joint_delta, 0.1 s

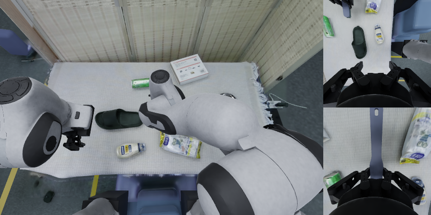R joints 13 20 10 -127 -8 146 77, 505 -34 88, 0 -2 -100, -100 5 0, 32. L joints 0 -40 0 -155 1 113 45, 326 255 307, -2 1 -100, -100 0 2, 85. Camera 187 -24 903, 38 -2 -93, 0 -100 2

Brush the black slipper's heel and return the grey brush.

R458466500466526506437468
